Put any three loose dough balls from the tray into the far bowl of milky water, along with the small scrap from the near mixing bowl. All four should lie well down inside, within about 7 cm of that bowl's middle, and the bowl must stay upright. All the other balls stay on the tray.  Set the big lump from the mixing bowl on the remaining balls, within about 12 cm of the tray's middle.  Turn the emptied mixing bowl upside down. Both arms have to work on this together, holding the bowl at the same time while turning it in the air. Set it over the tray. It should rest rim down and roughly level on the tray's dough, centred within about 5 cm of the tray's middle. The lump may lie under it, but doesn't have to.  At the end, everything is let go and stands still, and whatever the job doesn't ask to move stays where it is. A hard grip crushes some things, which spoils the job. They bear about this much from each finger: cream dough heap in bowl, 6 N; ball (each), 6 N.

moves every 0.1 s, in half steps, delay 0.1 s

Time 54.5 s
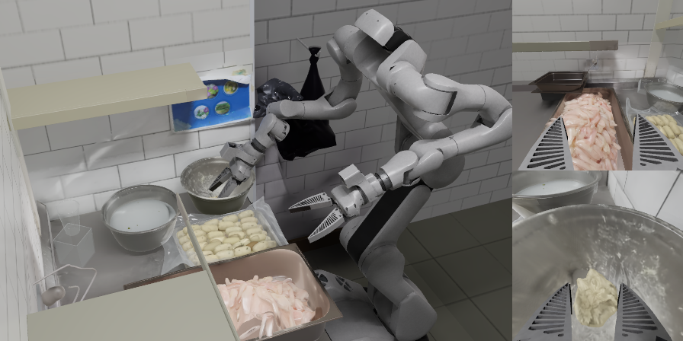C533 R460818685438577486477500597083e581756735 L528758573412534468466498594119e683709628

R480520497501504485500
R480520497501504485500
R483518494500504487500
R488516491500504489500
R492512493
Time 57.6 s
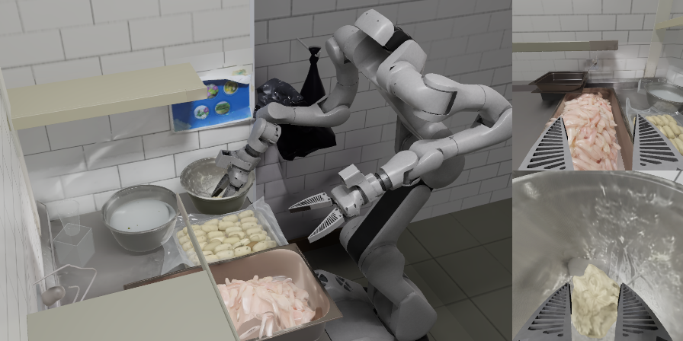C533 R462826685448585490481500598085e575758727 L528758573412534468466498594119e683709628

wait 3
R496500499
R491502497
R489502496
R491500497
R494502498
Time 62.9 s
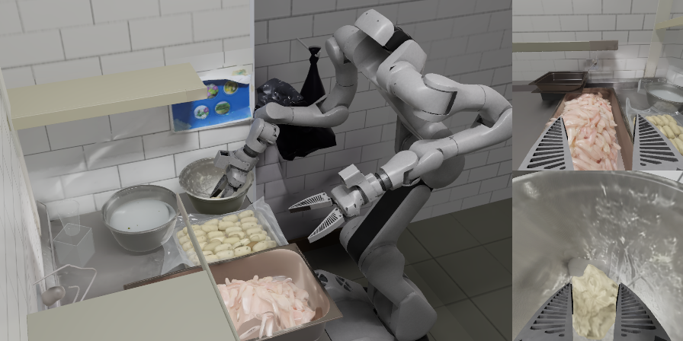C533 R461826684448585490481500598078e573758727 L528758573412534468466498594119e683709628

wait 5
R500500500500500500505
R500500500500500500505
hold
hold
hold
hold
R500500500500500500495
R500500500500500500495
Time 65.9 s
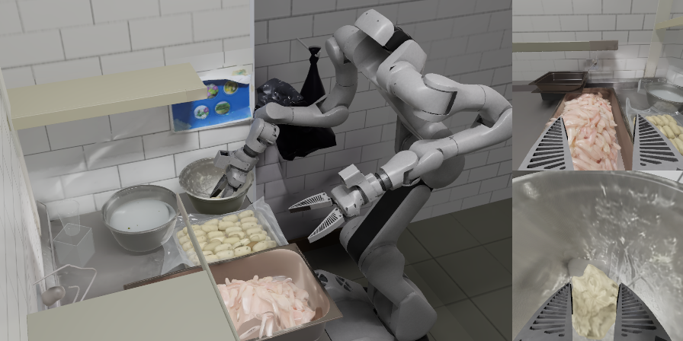C533 R460826684448585490481500598078e573758727 L528758573412534468466498594119e683709628

hold
hold
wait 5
R500500500500500500504
hold
hold
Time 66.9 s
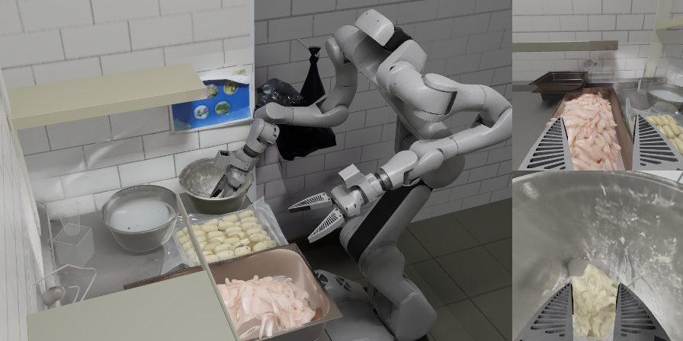C533 R460826684448585490481500598078e573758727 L528758573412534468466498594119e683709628

hold
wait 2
R500500500500500500495
R500500500500500500495
hold
hold
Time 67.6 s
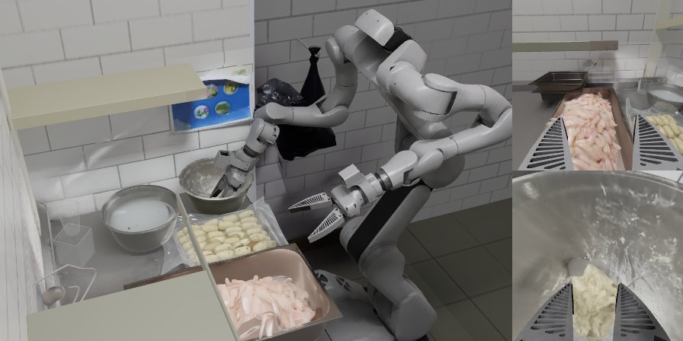C533 R460826684448585490481500598076e573758726 L528758573412534468466498594119e683709628

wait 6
R502496501
R502492501
R503486499
R501482498
R499486497
R496492499
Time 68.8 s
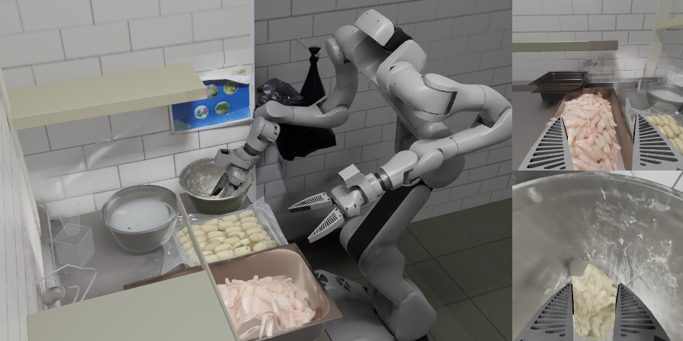C533 R461825684448585490481500598076e573758725 L528758573412534468466498594119e683709628

R498496499
R498496499
R498496499
R498496499
hold
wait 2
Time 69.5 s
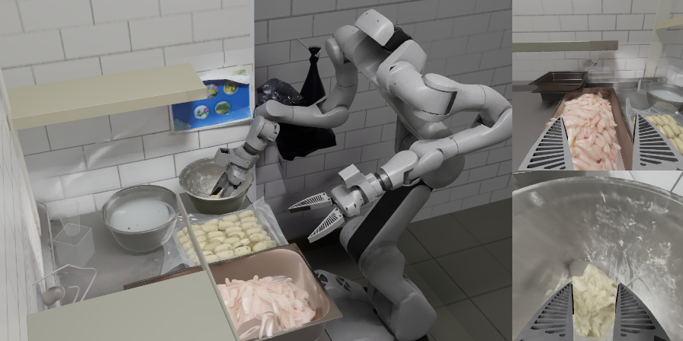C533 R461824684448585490481500598076e574758726 L528758573412534468466498594119e683709628

hold
R496482505500498506500
R494462511497498514500
R496448516496498518500
R500442517498498518500
R504430506496494522500
R508420496494492523500
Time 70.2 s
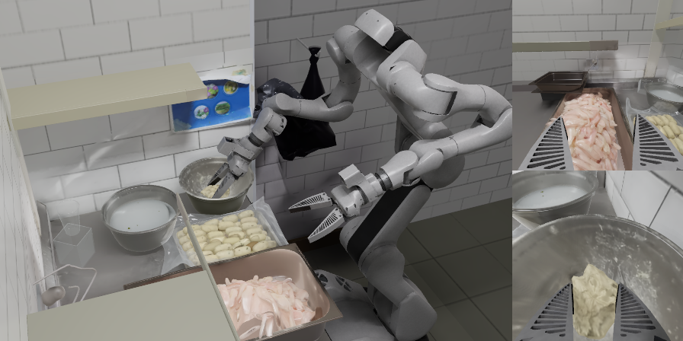C533 R459811684438577485478502598076e579757734 L528758573412534468466498594119e683709628

R515416488496490522500
R518414479497488520500
R519422458498488518500
R517432447498488516500
R519450424496486511500
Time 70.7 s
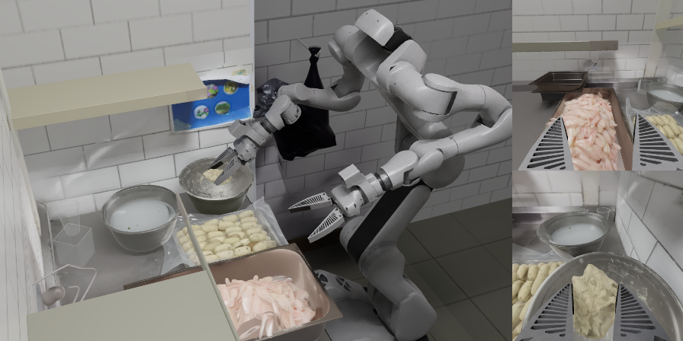C533 R462789677427564475468501595076e586753743 L528758573412534468466498594119e683709628

R515462416497486509500
R512472409497484508500
R511480406496484505500e479516465
R513496407499484504500e479516458
R516504402497484501500
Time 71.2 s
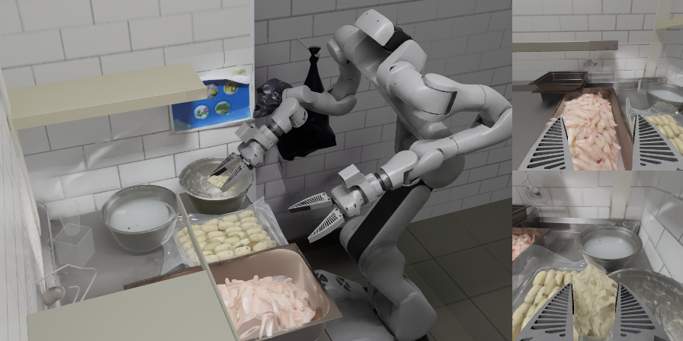C533 R467783655428559463455502589076e583755739 L528758573412534468466498594119e683709628

R513518407501486498500
R511528410503486499500
R506544424503490497500
R504556431505492493500
R499562449507496492500
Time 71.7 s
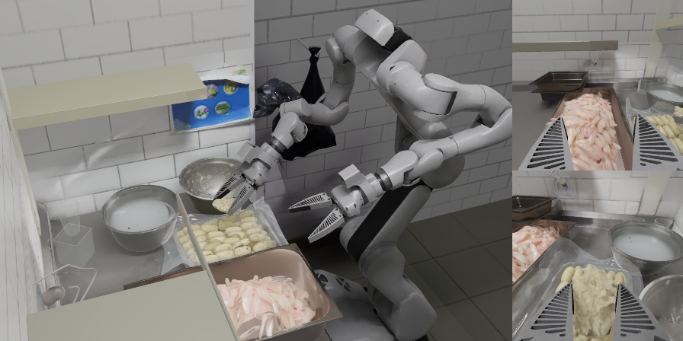C533 R472791633435561455445503583076e576758730 L528758573412534468466498594119e683709628

R498564463507498492500
R498560482506500494500
R497552490506502494500
R497542497506502494500
R498532499506502496500
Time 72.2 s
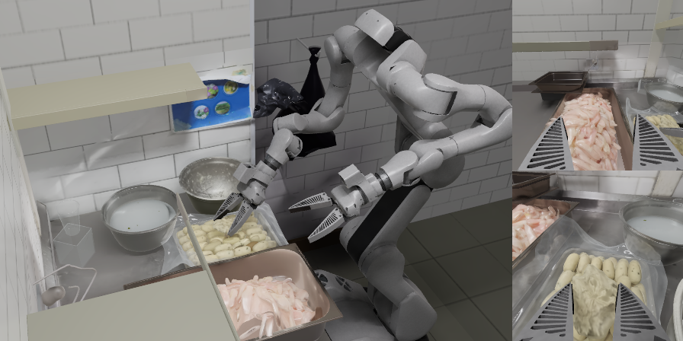C533 R472805626440568458444502583076e572759723 L528758573412534468466498594119e683709628

R500520500
R503508499
hold
hold
hold
R501502498502500501518
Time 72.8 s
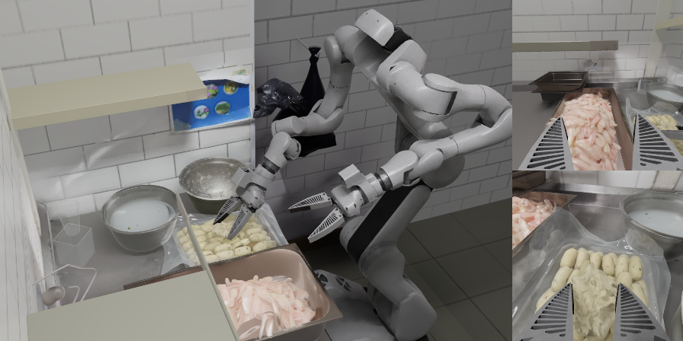C533 R471808627441570460445501583076e572759722 L528758573412534468466498594119e683709628

R500502500500500500518
R500502500500500500511
hold
hold
hold
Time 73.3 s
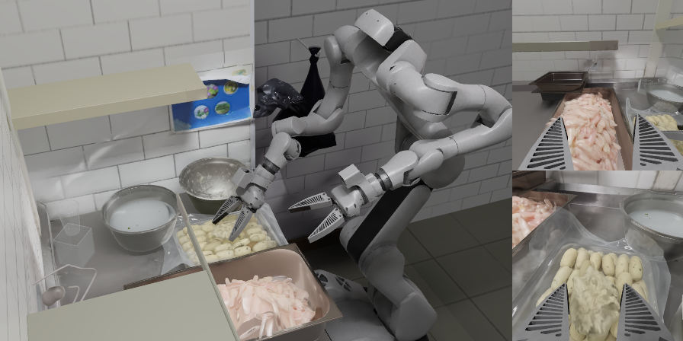C533 R471808626441570460445501583092e572759722 L528758573412534468466498594119e683709628

hold
R502476501494500504500
R502452501491500507500
R500432500488500510500
R494420500485500512500
R479416499485502512495
R464418500485504512495
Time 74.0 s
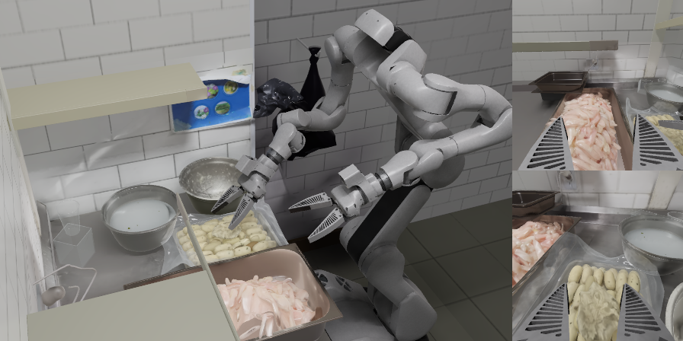C533 R471794625436561453444505583092e574759726 L528758573412534468466498594119e683709628

R456430499487504512492
R449442499490504511492
R463464502495502507492e489502490
R482482504499502504492e497502490
R495496502500500500492
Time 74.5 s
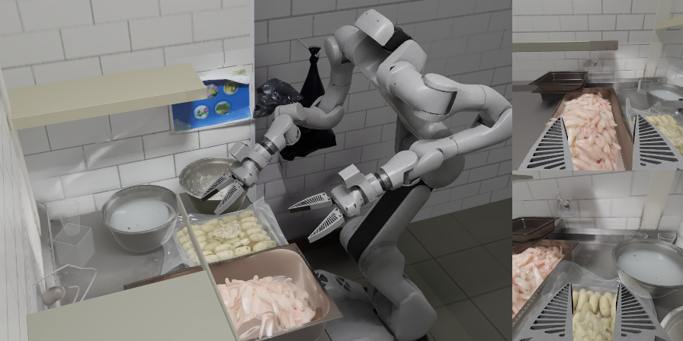C533 R462781625430552450446507584076e572759726 L528758573412534468466498594119e683709628

R497498503500500500492
R497498503500500500492
R497498501500500500492
R499498502500500500492
R500498500500500500492
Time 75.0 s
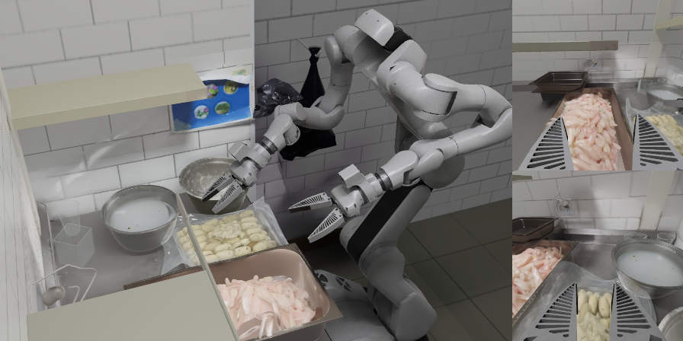C533 R462781625430552451446507584059e572759726 L528758573412534468466498594119e683709628

R500500500500500500492
R500500500500500500492
R500500500500500500492
R500500500500500500492
R500500500500500500492
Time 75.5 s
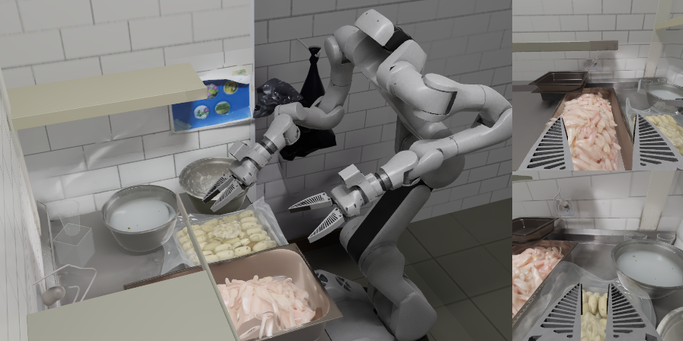C533 R462781625430552451446507584042e572759726 L528758573412534468466498594119e683709628

R500500500500500500492
R500500500500500500492
R500500500500500500492
R500500500500500500492
R500500500500500500495
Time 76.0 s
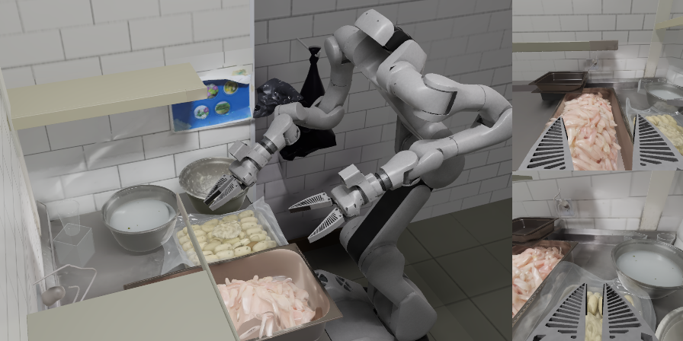C533 R462781625430552451446507584025e572759726 L528758573412534468466498594119e683709628

hold
hold
hold
R501498492e497500497
R503494469497492501500e484500492
R509490433496482501500e469500487
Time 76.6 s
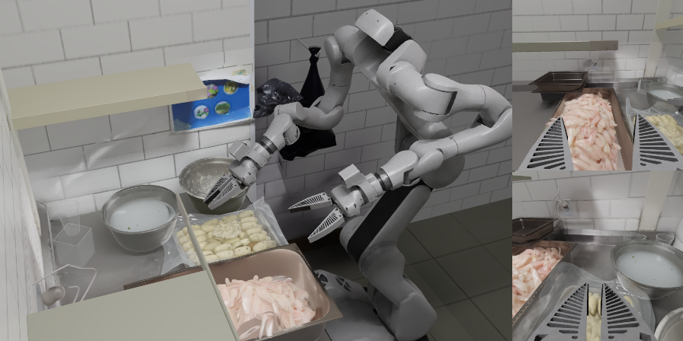C533 R462780624430552450445507583022e570759725 L528758573412534468466498594119e683709628

R513484407497476501500e451500478
R518476385497470503500e432496471
R527470367497462503500e421492467
R531468362498458506500e409484465
R537468362502454507500e397476461
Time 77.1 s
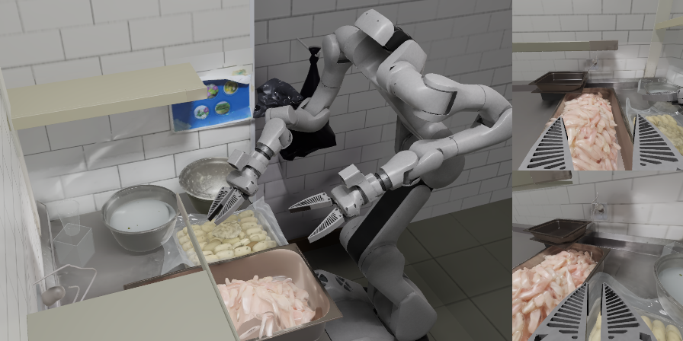C533 R468776597446549432426509566022e556757719 L528758573412534468466498594119e683709628

R540470372504452506500e390466458
R542474385508452507500e384454456
R537480405514454509500e384442456
R524486428518456509500e384428456
R507488451523460508500e387418459
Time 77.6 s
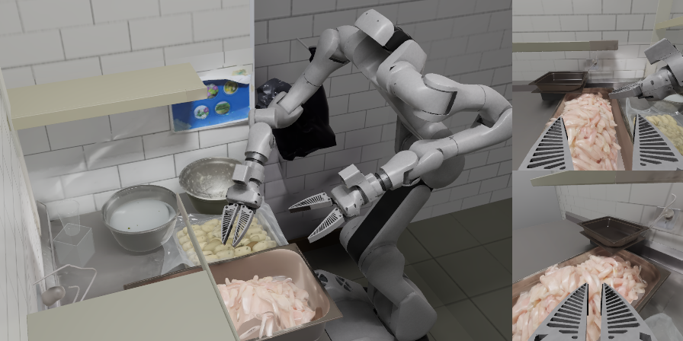C533 R482772567479554419403502526022e528745708 L528758573412534468466498594119e683709628

R492490476524464509500e395408462
R474486495526470510500e403400467
R455484513527476508500e412394472
R437474528527482508500e423390478
R426464541525488507500e434390482
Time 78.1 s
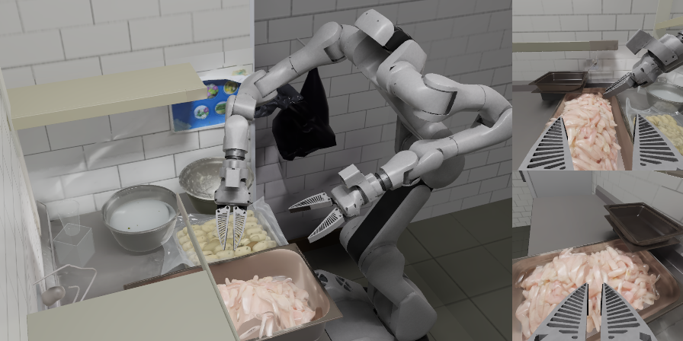C533 R479772566496570429400495501022e507725701 L528758573412534468466498594119e683709628

R421454548523494506500e445394487
R420450550521498508500e457400491
R425446549519500507500e466408494
R432446546516502504500e474418495
R443450539512504502500e482434498
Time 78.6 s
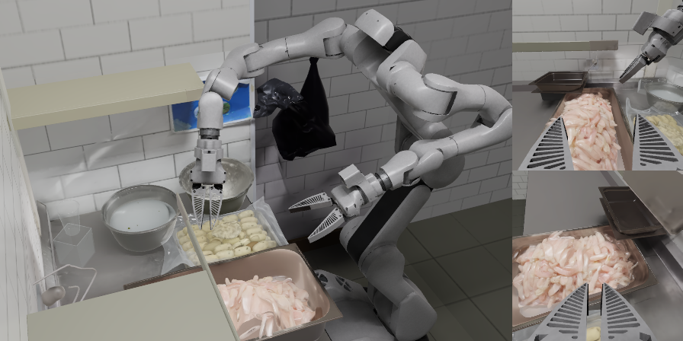C533 R462762577496582443400492495022e495701699 L528758573412534468466498594119e683709628

R460462528508504503500e489452500
R477478517e493472502
R490494511e497488501
R498502506
R501506503
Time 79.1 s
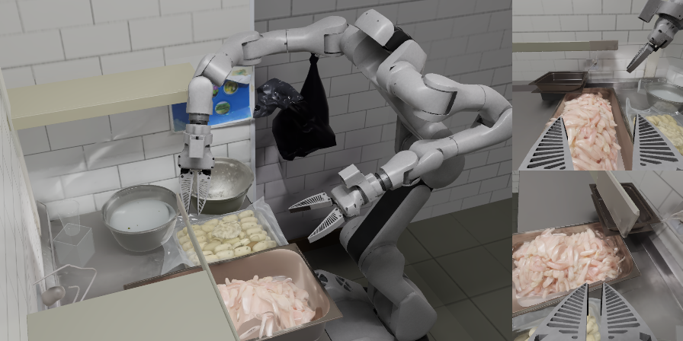C533 R455755582494584446400491497022e493692698 L528758573412534468466498594119e683709628

R501506503
R503506503
R504506501
R502504501
R502504501
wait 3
R506504500502498501500e501496498
R523510500506494500500e499490496
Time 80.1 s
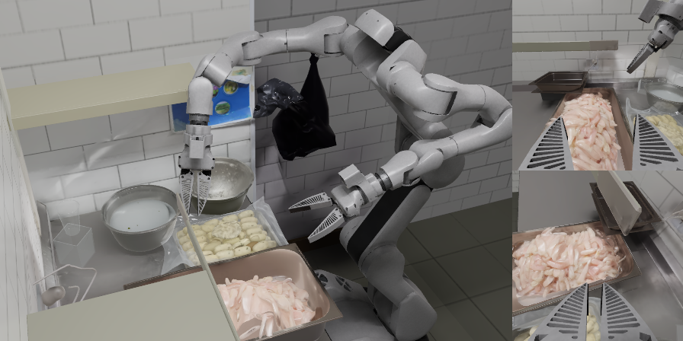C533 R456756583494585447400491496022e493692698 L528758573412534468466498594119e683709628

R547516500510488502500e499480491
R568526506516482504500e497470490
R578538520520478503500e498458489
R580546538526478505500e498448489
R575552563530478505500e500442487
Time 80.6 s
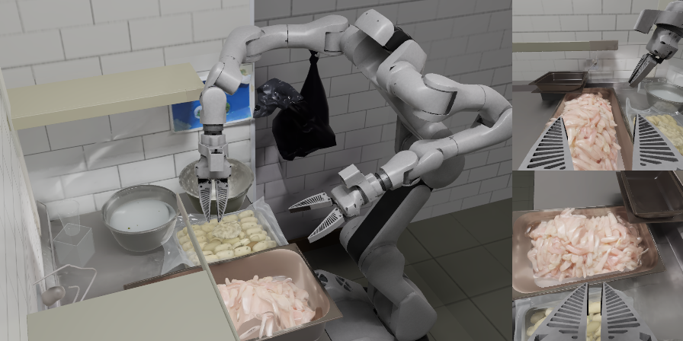C533 R471766587500592460402493482022e493686696 L528758573412534468466498594119e683709628

R563558591536480507500e502434488
R544558618540486506500e503428491
R523550642542490507500e507422492
R501538662542496509500e509420499
R481522676542502509500e512418502
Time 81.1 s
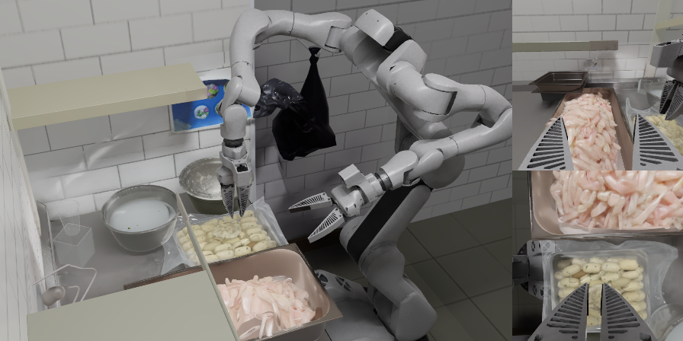C533 R484784620501600496405500469022e493670695 L528758573412534468466498594119e683709628

R466504681541506511500e515420501
R462488676536510511500e518422502
R462476665532514512500e519428505
R462466646528516510500e519436505
R468464618522514510500e518448502
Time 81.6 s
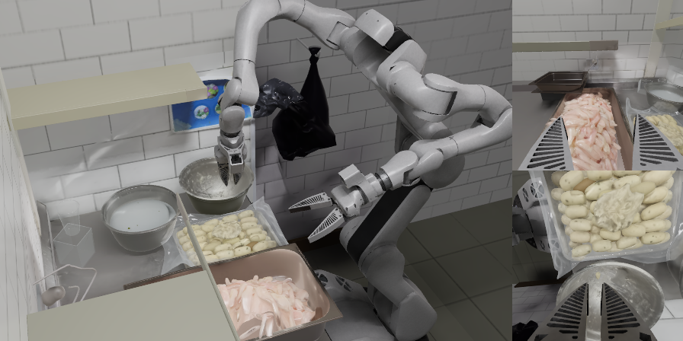C533 R476784670496595532402502482022e497652696 L528758573412534468466498594119e683709628

R478468585514512507500e516460504
R485478548509506505500e510476502
R493490514e504490499
R501498503
hold
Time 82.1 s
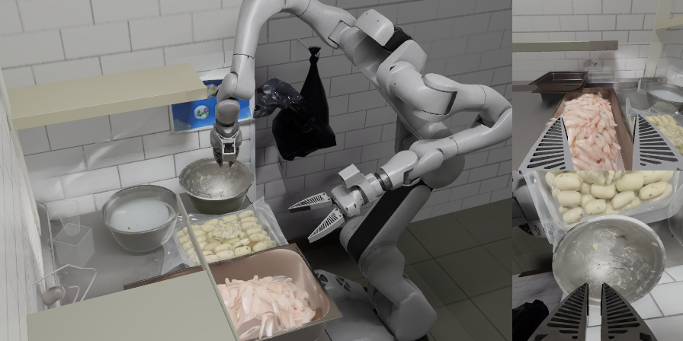C533 R473780681494592539401500487022e499646697 L528758573412534468466498594119e683709628

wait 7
R498530499496502499500
R499560497492502497500
R506590496489502494500
R510602495489502494500
R510608497489502496500
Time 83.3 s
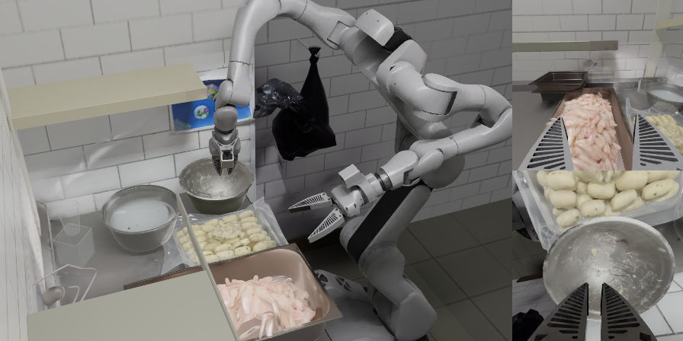C533 R472791682495593535401500488022e496652699 L528758573412534468466498594119e683709628

R510610497488500498500
R511600498488500498500
R511590498487498495500
R507572498489498496500
R505560498490498498500
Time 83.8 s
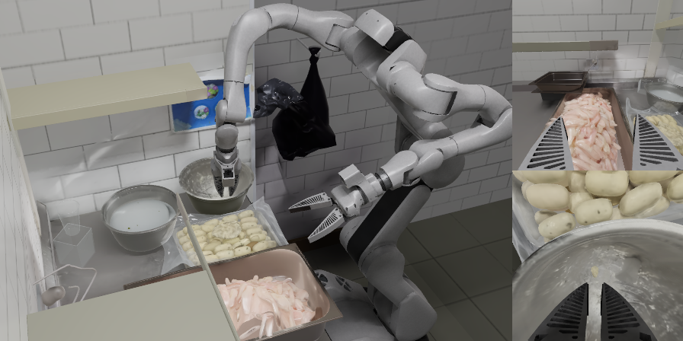C533 R473814682497596526401500488022e492666703 L528758573412534468466498594119e683709628

R503536497494498500500
R504516499
R503506499
R501506498
R499506497
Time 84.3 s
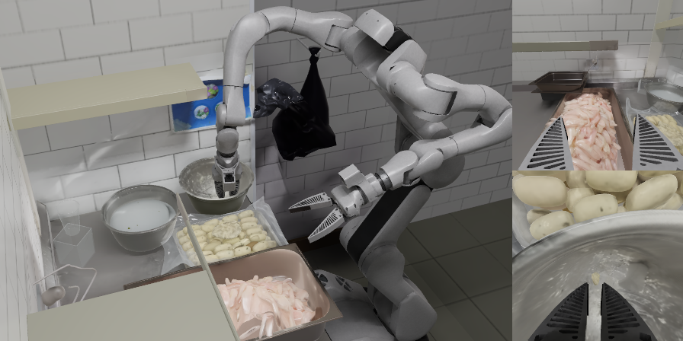C533 R473819682497597523401500487022e491670706 L528758573412534468466498594119e683709628

R499506497
hold
hold
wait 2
R502512501492502499500
R500522500484504496500
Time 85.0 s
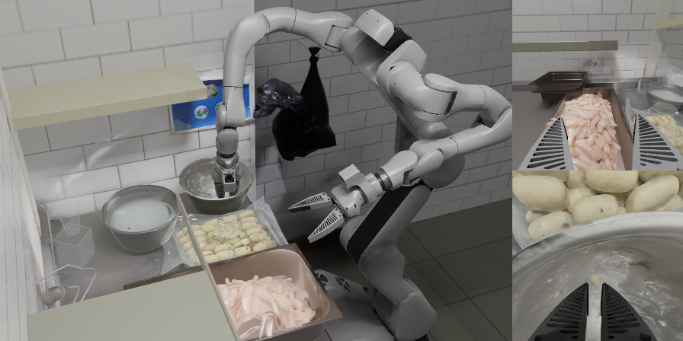C533 R473820681497598522401499487022e491670707 L528758573412534468466498594119e683709628

R501524503482504496500
R504522499486504497500
R504520499492502499500
R503516499
R504512501
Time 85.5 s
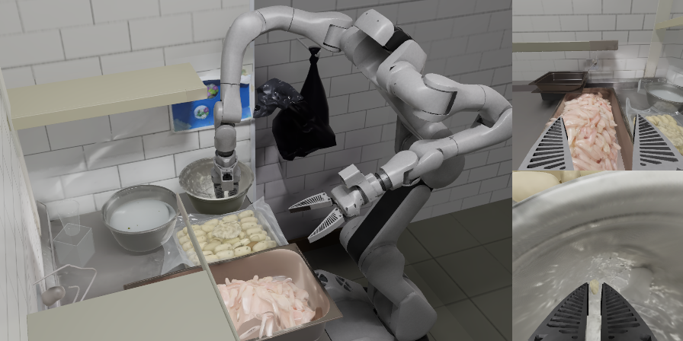C533 R473825681499599511401500489022e490672715 L528758573412534468466498594119e683709628

R500510500e500514511
R498506499e500510511
hold
hold
R497498497
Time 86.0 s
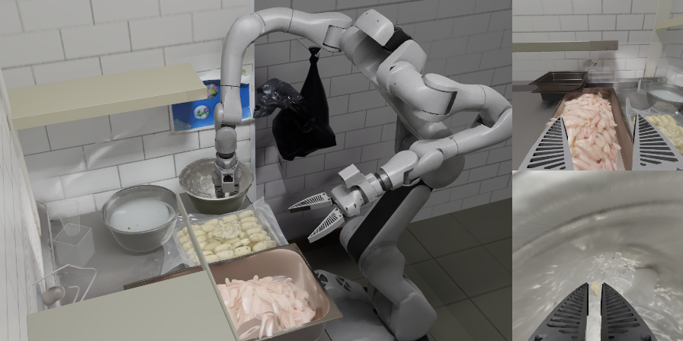C533 R473827682499599511401500489022e490674716 L528758573412534468466498594119e683709628

R497498497
R499498497
hold
hold
hold
hold
R501502498
R500502500
R500500500
hold
hold
R500502500
hold
hold
hold
hold
hold
hold
R500502500
hold
hold
hold
hold
R500504500
R500504500
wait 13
R500502500498500499495
R500502500498500499495
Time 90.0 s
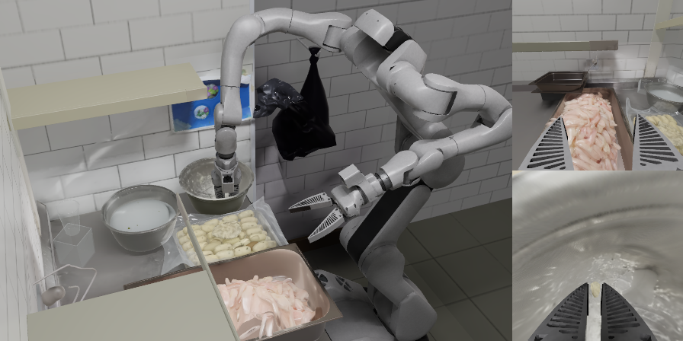C533 R473827681499599511401500489022e490675716 L528758573412534468466498594119e683709628

R500502500498500499495
R498500499500500500495
R498500499500500500495
R500500500500500500495
R502500501500500500509
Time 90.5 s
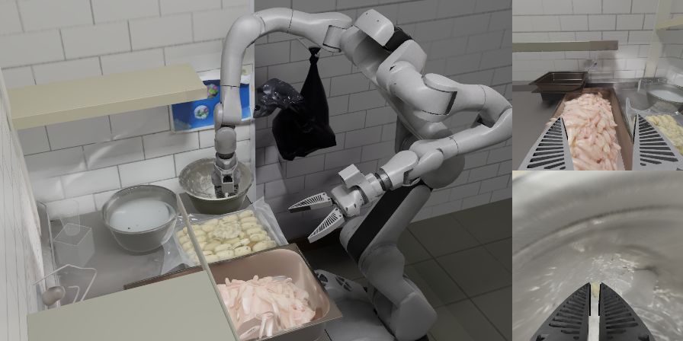C533 R473827681499599511401500489014e490675716 L528758573412534468466498594119e683709628

hold
hold
hold
R502482505504500506500
R502466507508498513500
R501438492509502516500
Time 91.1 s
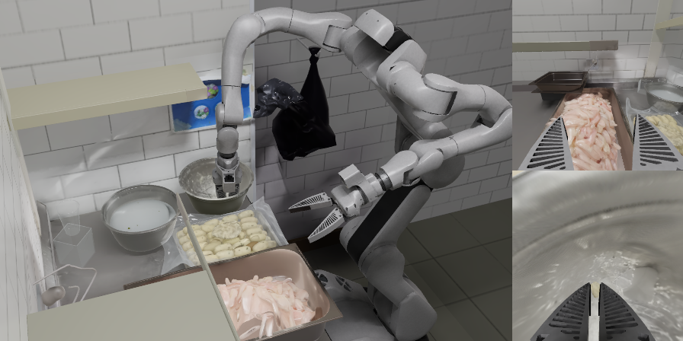C533 R474826682496599513401497489014e490673715 L528758573412534468466498594119e683709628

R502420482509506516500
R503400467506516513500
R507388456504524512500
R498386442495534513500
R490390435490542511500
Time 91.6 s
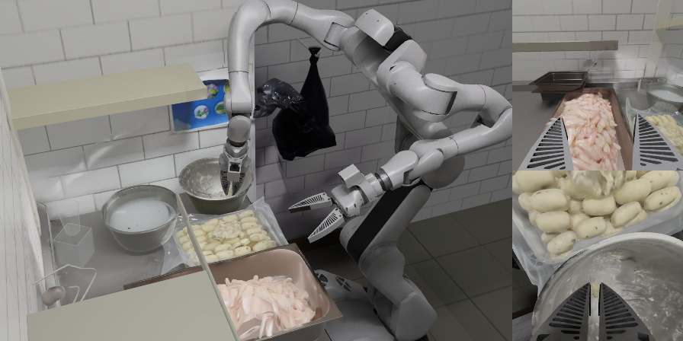C533 R477805675488597519401487503014e492662710 L528758573412534468466498594119e683709628

R477408428481546510500
R465422421476544513500
R458440417473544516500
R455448413473544516500
R446460414470544517500
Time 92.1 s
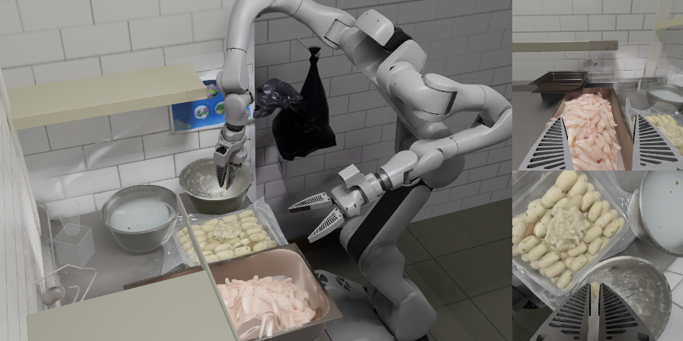C533 R472787657484598508411482543014e494651711 L528758573412534468466498594119e683709628

R436466417472542520500
R429476421470540523500
R425484420470538525500
R423496425468534524500
R420504428467532526500
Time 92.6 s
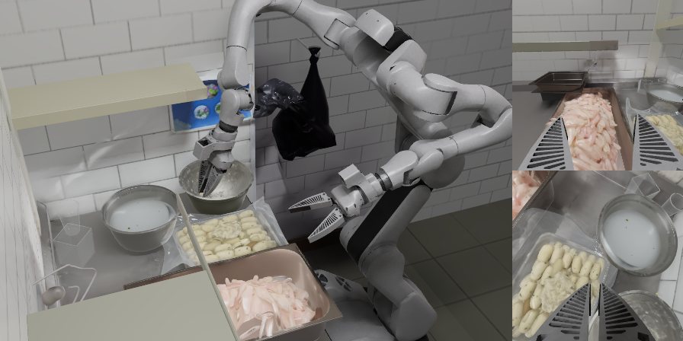C533 R454780637465593492436483575014e494652713 L528758573412534468466498594119e683709628

R414510439465532526500
R410516448463530525500
R397532473467530526500
R387548495471532526500
R386568522482532521500
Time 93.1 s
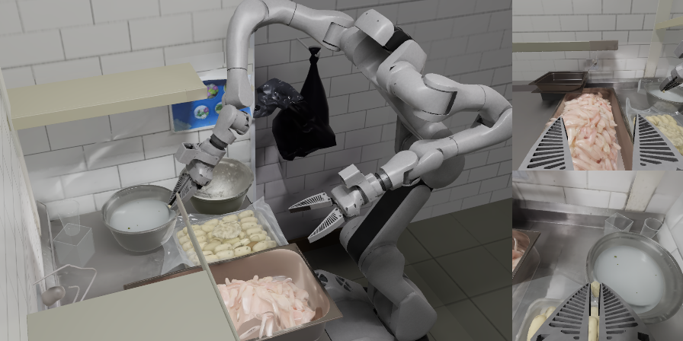C533 R430783624440577478461496592014e491667712 L528758573412534468466498594119e683709628

R391582537491530518500e501598462
R407594545497526509500e507594462
R422598540498522499500
R439594544499520491500
R459586538497516486500
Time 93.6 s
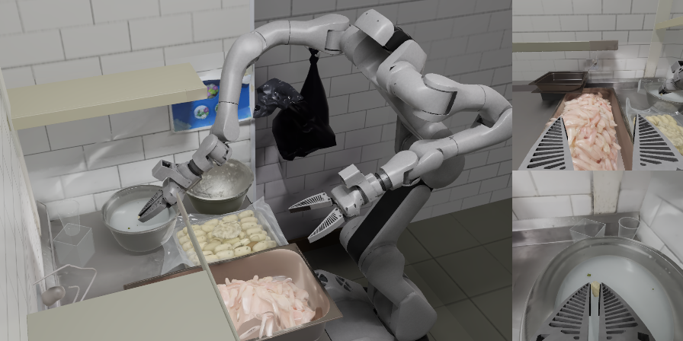C533 R404802633429570489484500599014e491689706 L528758573412534468466498594119e683709628

R474570531495512485500
R482556527495512485500
R493532514496506492500
R501514504
R503504499
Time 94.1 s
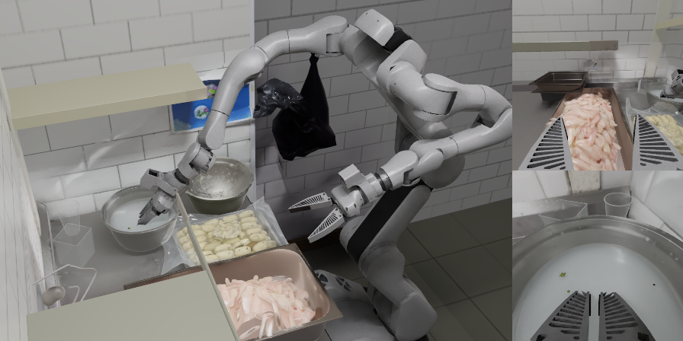C533 R398814639435576492493504600014e494701705 L528758573412534468466498594119e683709628

hold
hold
R500500500498502499516
R499500502500502500516
R500500500500500500509
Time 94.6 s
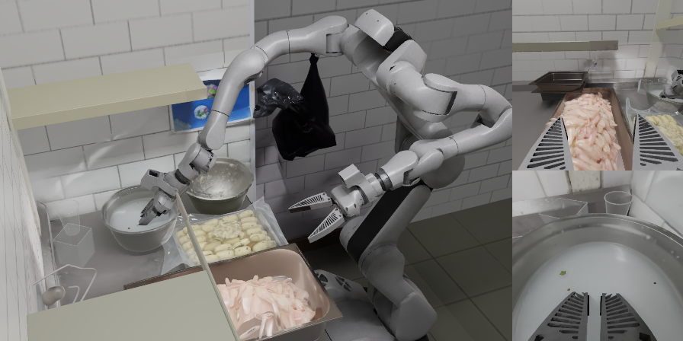C533 R399815639435576492493504600024e494701705 L528758573412534468466498594119e683709628

hold
hold
hold
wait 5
R501466504508490513505 L488496509489504507464
R504434508518478528505 L476490519477508515464
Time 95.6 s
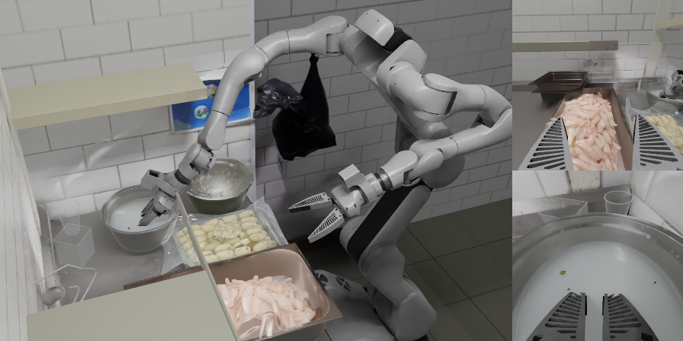C533 R399814640434575492491503600030e494699705 L528758573411533468466499594110e683709627

R520402503518472528506 L472486537476514519460
R539386493514472520500 L472484549478516520469
R564382487516470508500 L474482561481516523460
R585388482518466498500 L476480566484516526475
R603404480523462489500 L481480565490516528490
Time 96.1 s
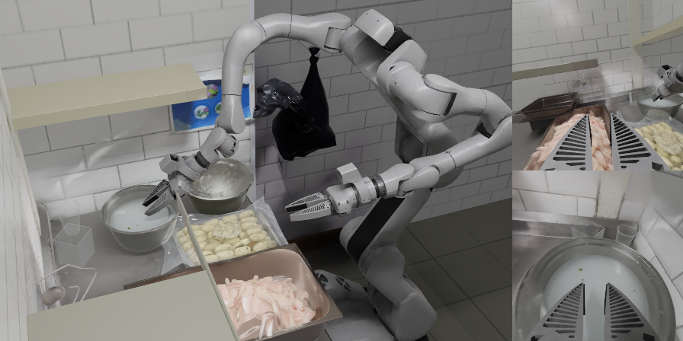C533 R412794639428568485468487594035e490677711 L522755585404512475476512596029e682714623

R609418482526460486500 L484480562495516530500
R610432485526456486500 L485480558504516531500
R608444490524454485500 L487480555508516531500
R603450493523454485500 L490484552513516528500
R596454494521454484500 L492488550516518525500
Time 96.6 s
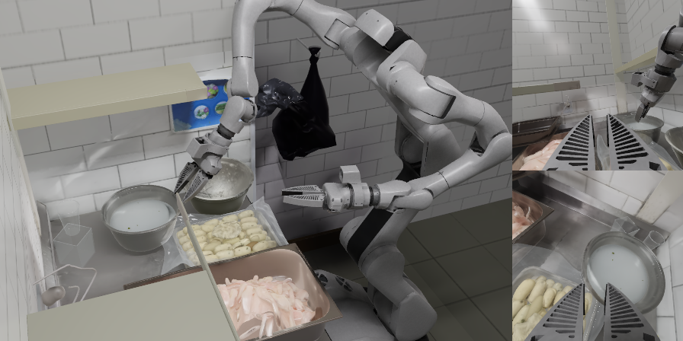C533 R442779634446581476434477571035e495649715 L519751599402488488487506599024e676724617

R593456495519452483500 L490494550520518520500
R591458495516450485500 L489498547522520516500
R589458496512452483500 L488502545523520513500
R589462500511452481500 L488504545524520509500
R584466503511452481500 L487510542526520505500
